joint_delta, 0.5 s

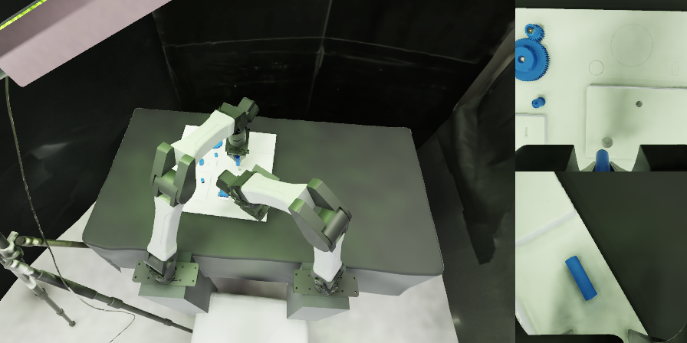R joints 54 104 68 -52 27 87, 220 -12 20, 38 -25 -89, -55 -84 0, 60. L joints -27 123 109 -63 -8 -24, 386 58 83, 26 2 -96, -3 -100 -3, 13. Camera -170 -43 932, 52 3 -86, 6 -100 1

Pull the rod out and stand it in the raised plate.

R494515481533489500499 L492518493514489482487
